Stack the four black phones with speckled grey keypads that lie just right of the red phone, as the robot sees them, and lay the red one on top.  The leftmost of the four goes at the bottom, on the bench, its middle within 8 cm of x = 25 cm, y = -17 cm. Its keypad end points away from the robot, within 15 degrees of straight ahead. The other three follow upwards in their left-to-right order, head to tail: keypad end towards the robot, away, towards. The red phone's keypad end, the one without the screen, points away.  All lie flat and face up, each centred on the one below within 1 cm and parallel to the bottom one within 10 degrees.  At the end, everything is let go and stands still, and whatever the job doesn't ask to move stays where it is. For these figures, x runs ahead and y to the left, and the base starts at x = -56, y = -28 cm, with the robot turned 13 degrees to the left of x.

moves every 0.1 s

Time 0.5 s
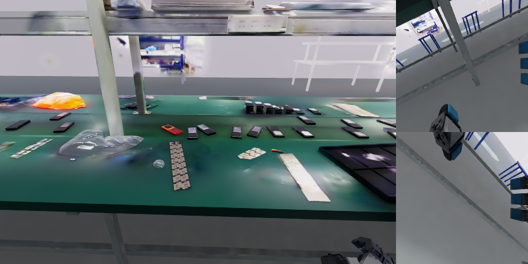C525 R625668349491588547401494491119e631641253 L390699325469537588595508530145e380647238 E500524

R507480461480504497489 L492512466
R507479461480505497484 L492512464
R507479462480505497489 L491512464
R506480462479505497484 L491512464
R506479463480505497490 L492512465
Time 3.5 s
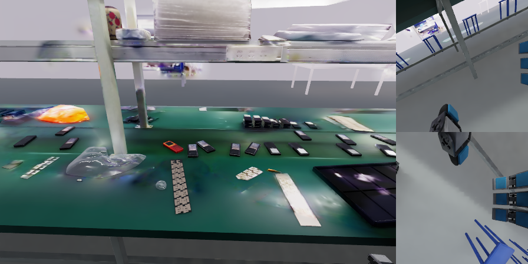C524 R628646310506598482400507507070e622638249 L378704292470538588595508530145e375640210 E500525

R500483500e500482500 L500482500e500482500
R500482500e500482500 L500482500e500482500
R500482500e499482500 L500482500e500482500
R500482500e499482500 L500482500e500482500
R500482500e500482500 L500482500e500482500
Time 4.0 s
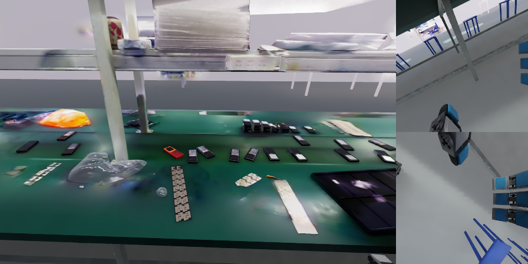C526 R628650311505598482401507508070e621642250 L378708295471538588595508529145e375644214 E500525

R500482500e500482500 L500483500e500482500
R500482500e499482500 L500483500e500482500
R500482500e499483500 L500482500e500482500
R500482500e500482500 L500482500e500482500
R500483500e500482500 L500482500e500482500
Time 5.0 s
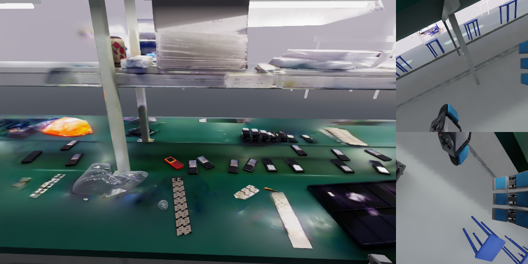C524 R630648316506598482400507506070e624640254 L380706295469538587595508531145e378642214 E500525

R500483500e500482500 L500482500e500482500
R500483500e500482500 L500482500e500482500
R500482500e499482500 L500483500e500482500
R500482500e499482500 L500483500e500482500
R500482500e499482500 L500482500e500482500
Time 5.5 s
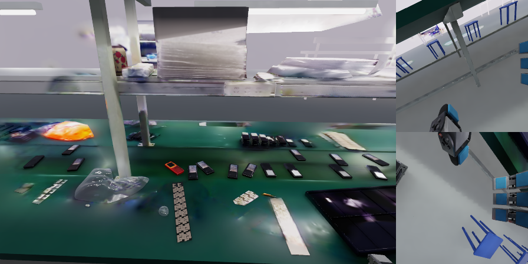C525 R630647314505598482400507507070e624639252 L380706295470538588595508530145e378641214 E500525

R500482500e499482500 L500482500e500482500
R500482500e500482500 L500482500e500482500
R500482500e500482500 L500482500e500482500
R500486500e499486500 L500486500e500486500
R500493500e499494500 L500493500e500493500
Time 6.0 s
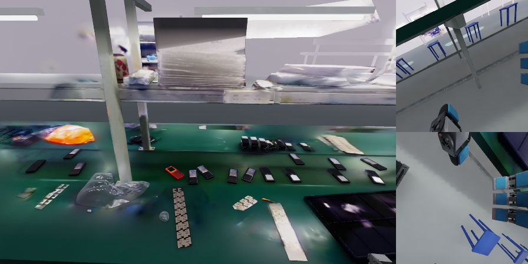C524 R632646316506598482401507507070e626638255 L382704299470538588595508529145e379640218 E499525

Re500497499 Le500497500
Re501497498 Le501497501
Re501497498 Le501497501
Re501497498 Le500497501
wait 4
E300593
E300593
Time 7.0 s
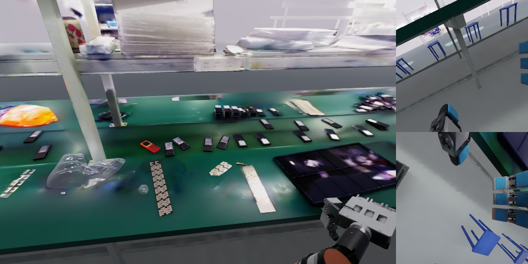C533 R616646331508598483401507492070e620639270 L372705274457538582590508544145e382641194 E488534

E343550
E413510
E476501
hold
hold
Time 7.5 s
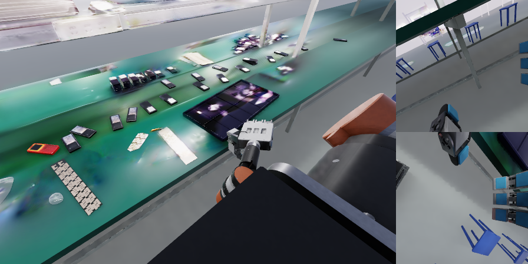C543 R550644376515598490418507443070e583636325 L368702204421538549555508583145e418638139 E460543

B504503505
B508506509
B512508513
B515511514
B516512517
B517512518
B517512519
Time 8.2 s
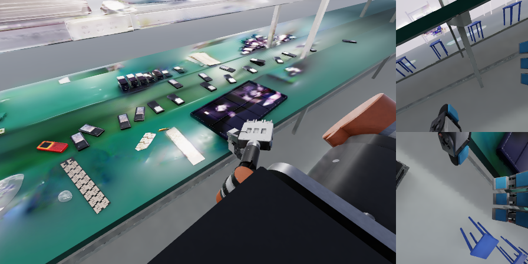C543 R551644378516598490419507441070e585637327 L372702203420538547554508584145e422638139 E460543

B517512519
B517512519
B517513519
B517513519
B518513519
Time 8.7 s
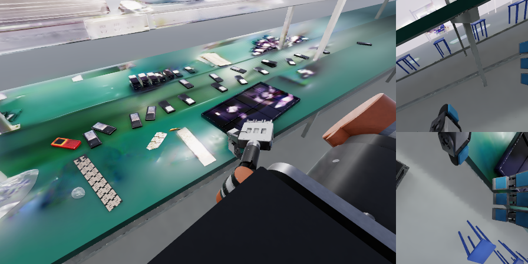C543 R549644377516598490419507442070e583636326 L369702203421538548554508584145e418638139 E460543

B518513519
B518512519
B517512519
B517512519
B517512519
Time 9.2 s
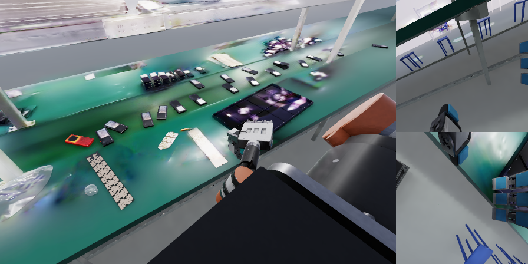C543 R549644375516598490419507442070e583636324 L369702200421538548554508584145e419638136 E460543

B517512519
B517512519
B518513519
B518513518
B518513519
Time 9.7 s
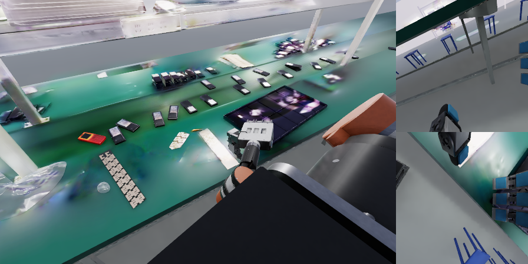C543 R551642379516598490420507441070e586635328 L373700203420538547553508584145e424636139 E460543

B518512519
B517512519
B517512519
B517512519
B517512519
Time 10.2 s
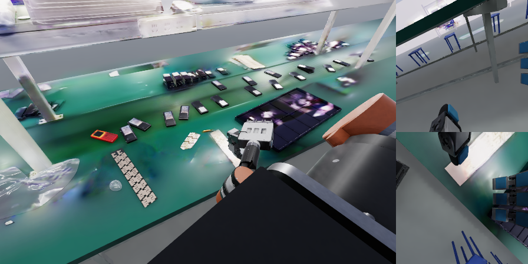C543 R548643378516598490420507441070e583636327 L370702201420538547553508584145e421638138 E460543

B517512519
B517512519
B518512519
B518512519
B518513519
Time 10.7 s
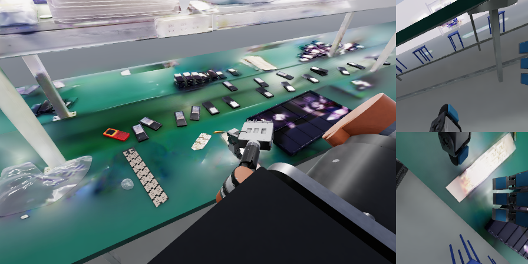C543 R549642376516598490419507441070e584635326 L370700202421538548554508584145e420636138 E460543

B518513519
B517513519
B517512519
B517512519
B517512519
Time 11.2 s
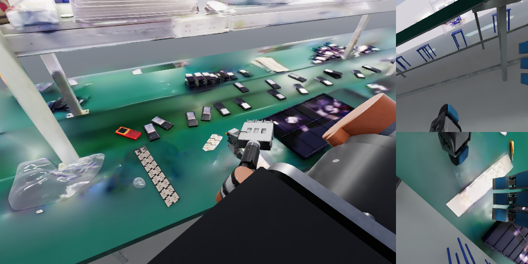C543 R548643375516598490419507441070e582636325 L369701200420538547554508584145e420637136 E460543

B518512519
B518512519
B518512519
B518512519
B517512519
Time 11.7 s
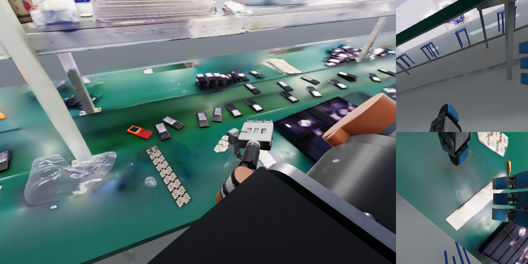C542 R551643376516598490419507442070e586636326 L371701202421538548554508584145e421637138 E460543

B517512519
B517512519
B518512519
B518512519
B518512519
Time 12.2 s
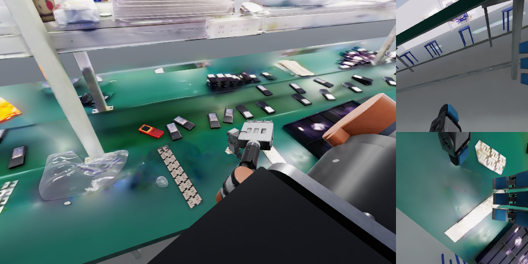C543 R552644381515598490418507442070e586637330 L370702208421538549555508583145e420638144 E460543

B518512519
B518512519
B517512519
B517512519
B517512519
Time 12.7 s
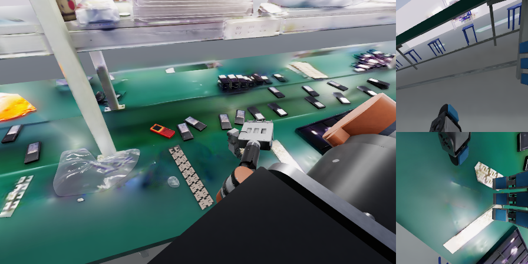C543 R549644375515598490419507442070e583637324 L368702202421538548555508583145e417638137 E460543

B518512519
B518512519
B518512519
B518512519
B518512519
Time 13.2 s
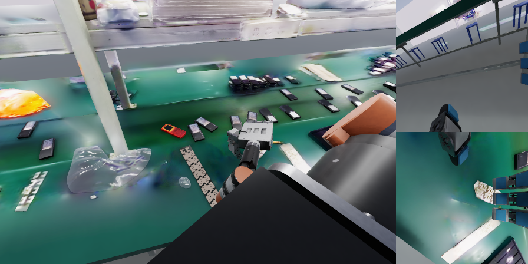C542 R547639378516598490420507440070e583632328 L370698201420538546553508585145e421634138 E460543

B518512519
B518512518
B517512518
B517512519
B517512519
